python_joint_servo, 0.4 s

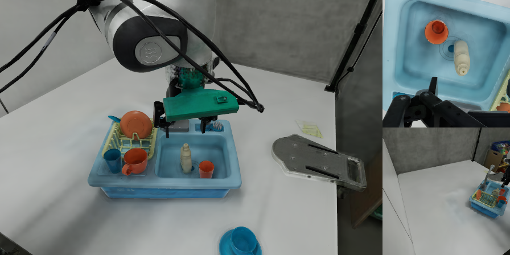R joints 5 34 -22 -113 29 145 -74, 603 -169 183, 9 6 -99, -61 80 -1, 88. Camera 211 -355 566, 70 31 -64, 42 -91 2
arm.servo_j([0.088, 0.589, -0.389, -1.973, 0.513, 2.532, -1.285])
arm.gripper.move(0.088)

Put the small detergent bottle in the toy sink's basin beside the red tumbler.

arm.servo_j([0.087, 0.581, -0.392, -1.978, 0.510, 2.525, -1.284])
